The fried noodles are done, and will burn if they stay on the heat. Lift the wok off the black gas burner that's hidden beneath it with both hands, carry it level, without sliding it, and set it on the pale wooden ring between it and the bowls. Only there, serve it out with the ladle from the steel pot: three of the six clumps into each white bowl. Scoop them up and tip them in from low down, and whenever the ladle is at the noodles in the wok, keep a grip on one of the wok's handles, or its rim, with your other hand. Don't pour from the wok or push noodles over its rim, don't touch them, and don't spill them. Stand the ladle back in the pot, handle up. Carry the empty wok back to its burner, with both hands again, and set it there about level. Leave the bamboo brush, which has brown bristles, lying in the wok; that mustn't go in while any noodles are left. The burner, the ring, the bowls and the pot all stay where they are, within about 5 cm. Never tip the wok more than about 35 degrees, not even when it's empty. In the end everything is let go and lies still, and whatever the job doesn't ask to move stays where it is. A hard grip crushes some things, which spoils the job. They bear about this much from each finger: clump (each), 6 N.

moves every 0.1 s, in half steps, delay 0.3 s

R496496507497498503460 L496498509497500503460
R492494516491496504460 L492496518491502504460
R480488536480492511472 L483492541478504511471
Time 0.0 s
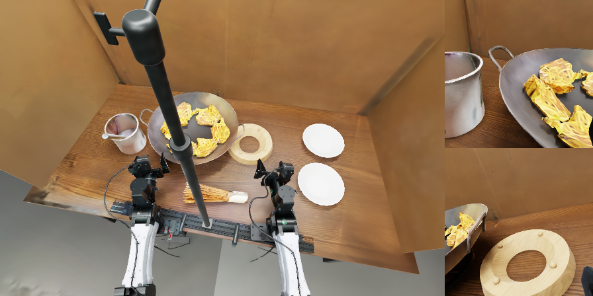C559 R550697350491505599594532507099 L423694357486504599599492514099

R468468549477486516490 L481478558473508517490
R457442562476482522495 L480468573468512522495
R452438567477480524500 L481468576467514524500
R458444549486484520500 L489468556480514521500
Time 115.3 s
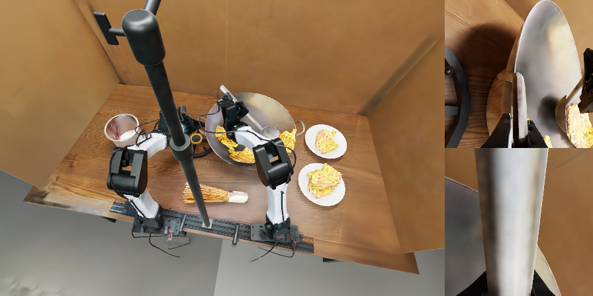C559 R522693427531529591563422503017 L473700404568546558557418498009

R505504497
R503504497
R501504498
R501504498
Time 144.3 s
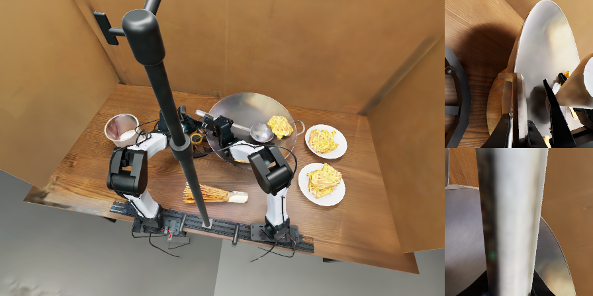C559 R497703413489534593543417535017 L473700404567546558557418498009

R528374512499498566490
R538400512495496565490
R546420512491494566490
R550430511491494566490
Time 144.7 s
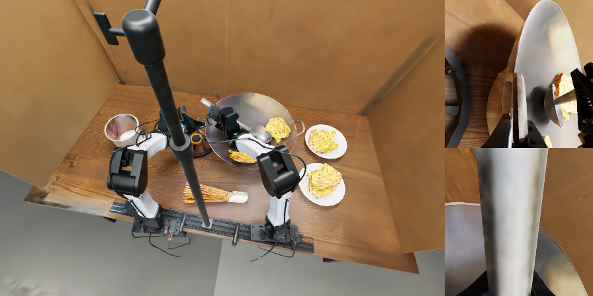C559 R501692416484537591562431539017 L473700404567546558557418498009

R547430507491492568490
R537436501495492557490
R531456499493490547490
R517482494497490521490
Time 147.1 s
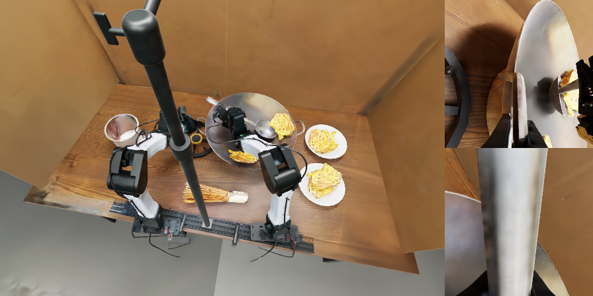C559 R507694420485528595556423532017 L473700404568546558557418498009

R500534484497498488490
R503530485496498491490
R505528486496498491490
R503528487496498491490
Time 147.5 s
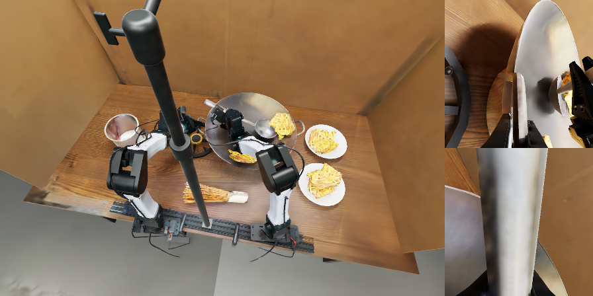C559 R506696419486527595552420530017 L473700404568546558557418498009

R503528485496498493490
R503522487497498495490
R502514491
hold
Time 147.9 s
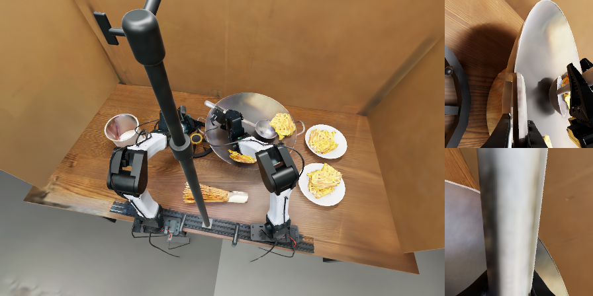C559 R506697419486528595551420531017 L473700404568546558557418498009

hold
hold
hold
hold
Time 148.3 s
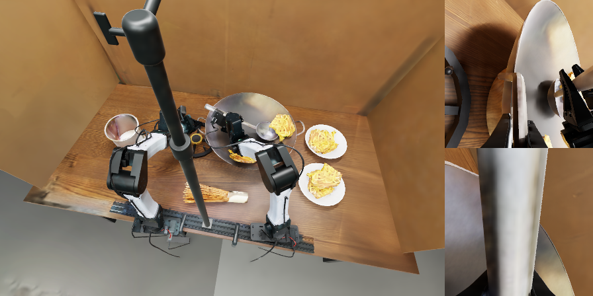C559 R506700417487530595549419532017 L473700404568546558557418498009

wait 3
R498496500
R498496500
R496496499500500498490
R491496498501500498490
R483494496503500493490
R476494493504500491490
R471492492504500489490
R473490492504502491490
R481490496503502493490
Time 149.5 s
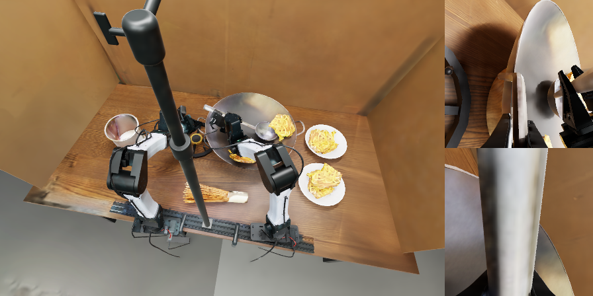C559 R504700417486530595547418532017 L473700404568546558557418498009

R488488501503504495490
R499488506503504495490
R508488508
R519490512
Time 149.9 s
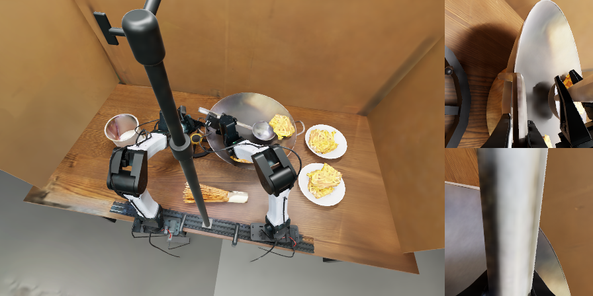C559 R500699414486529595544416532017 L473700404568546558557418498009

R528490514
R536494514
R545498516
R544500514
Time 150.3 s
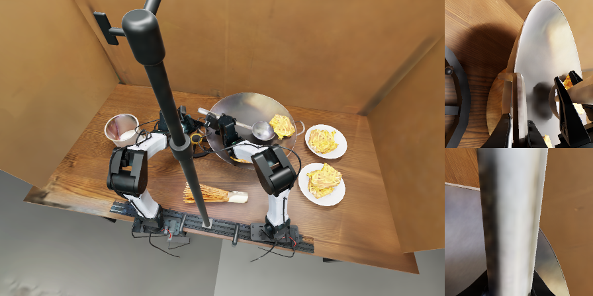C559 R499699414486529595543416532017 L473700404568546558557418498009

R538502512
R531500511
R527498510
R527500510
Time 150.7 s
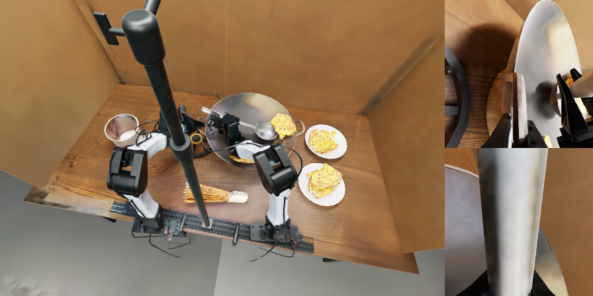C559 R504700415488529595543415531017 L473700404568546558557418498009

R523500509501500498490
R522500507
R524502507
R522502507
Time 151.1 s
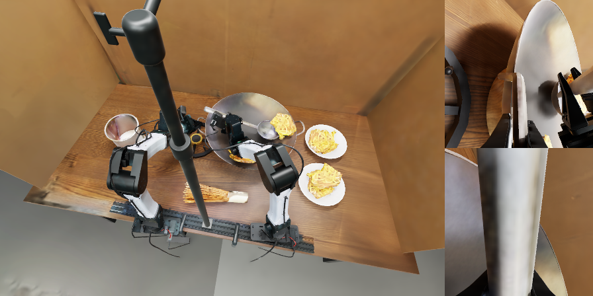C559 R507700416488528595543415531017 L473700404568546558557418498009

R518500506
R514498505
R512498505
R512498505
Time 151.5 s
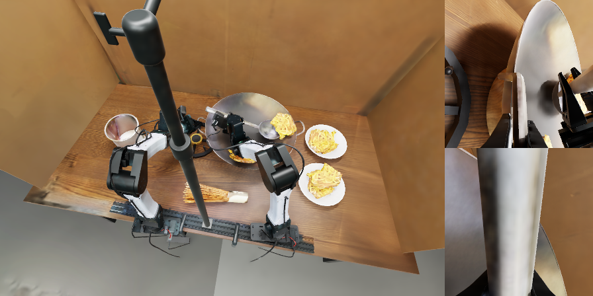C559 R508701417488528595542415530017 L473700404568546558557418498009

R512498505
R509498504
R505498503
hold
hold
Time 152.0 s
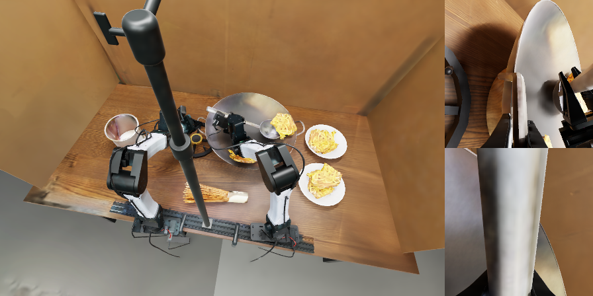C559 R509701417488528595542414530017 L473700404568546558557418498009

hold
hold
hold
R496496499
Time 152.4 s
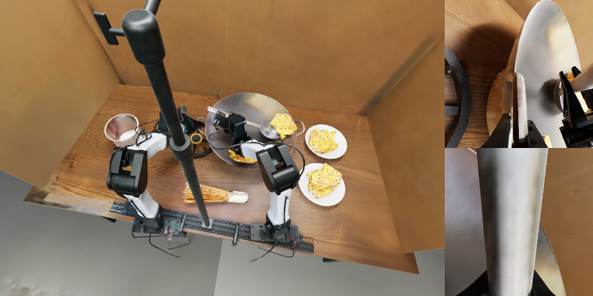C559 R510701417488528595542414531017 L473700404568546558557418498009

R491496498
R478492495
R467490491
R463488490500500502490
R454484488
R461480493
R470474497501504506490
R486472503503506505490
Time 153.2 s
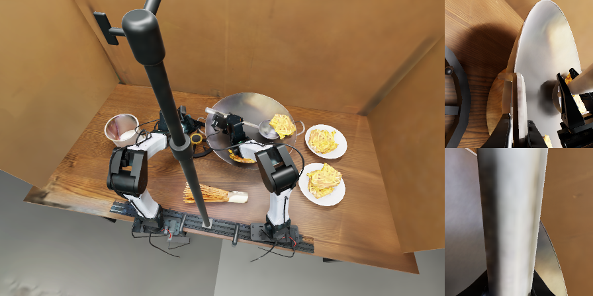C559 R507702416487529595541414532017 L473700404568546558557418498009

R496468507506506507490
R507466513508506506490
R518468514508506506490
R513470513508506506490
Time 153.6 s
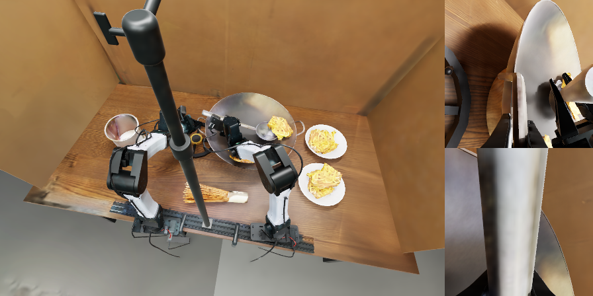C559 R504703414486532594540415535017 L473700404568546558557418498009

R520474514507504504490
R519480510505504503490
R518484508
R516488507
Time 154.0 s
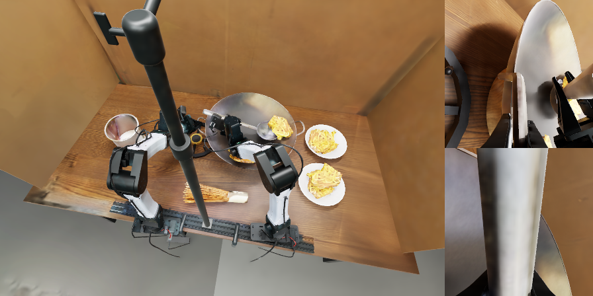C559 R505702415487530594541415533017 L473700404568546558557418498009

R512488505
R514490505
R514492505
R511494502
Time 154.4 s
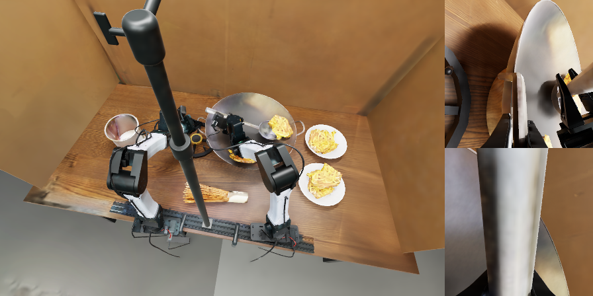C559 R508702416488529595542415532017 L473700404568546558557418498009

R506494501
R504496499
R504496499
R504496499
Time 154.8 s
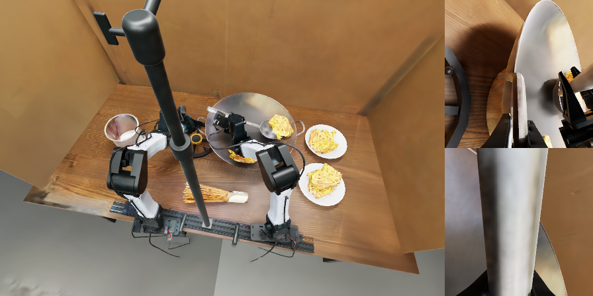C559 R510701417488529595542415531017 L473700404568546558557418498009

R504496499
R504496499
R504496499
R504496499
R504498499
R504498499
R504498499
R504498499
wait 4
R504498501501500498490
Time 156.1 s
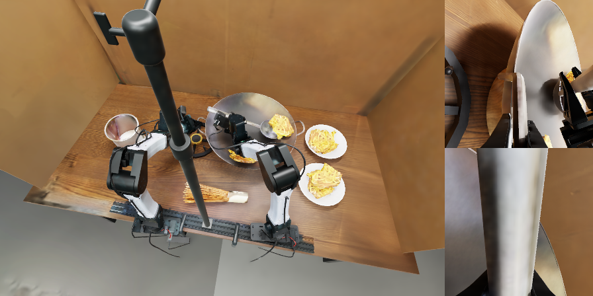C559 R510701417487528595542415531017 L473700404568546558557418498009

R509496502501500496490
R511496504504500489490
R511496504506500482490
R500486500507500476490
R487474497506500472490
R474438496507500476490
R466400496508500482490
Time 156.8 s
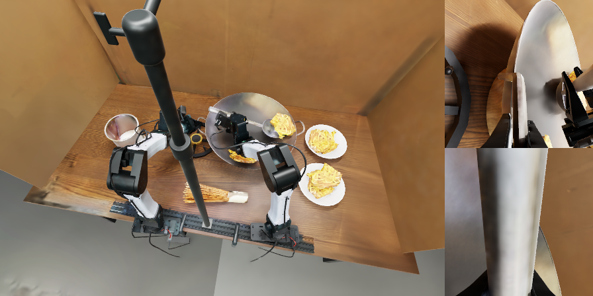C559 R512701418489528596539413530017 L473700404568546558557418498009

R455356500514498490490
R457362508520496497490
R461358507520496499490
R468394505513498495490
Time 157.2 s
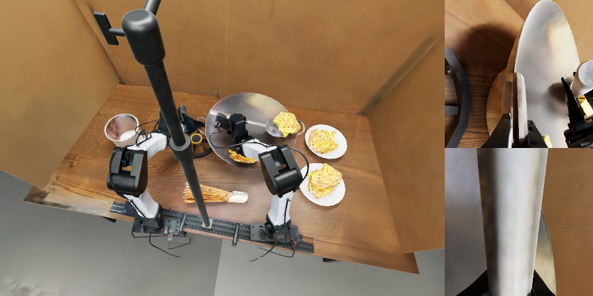C559 R513700416494534594529411534017 L473700404568546558557418498009

R468410503509498496490
R468424503512498497490
R472436503512498499490
R474446502512498499490
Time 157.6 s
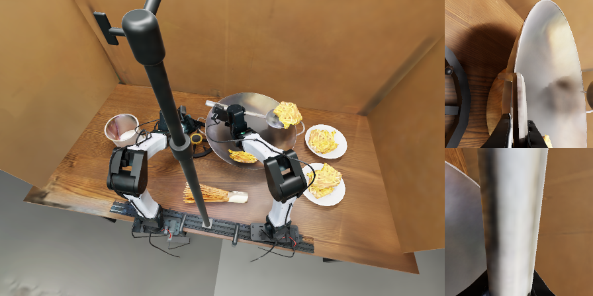C559 R510685416494530595528409531017 L473700404568546558557418498009

R476452504510496500490
R474452504510496500490
R474452502510496500490
R478458501510496498490
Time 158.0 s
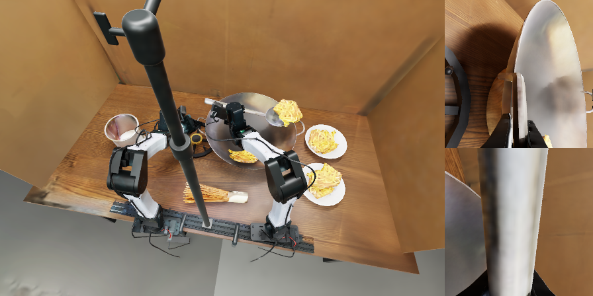C559 R510682416494530595527409530017 L473700404568546558557418498009

R488474501506498499490
R498488500
R502496501
hold
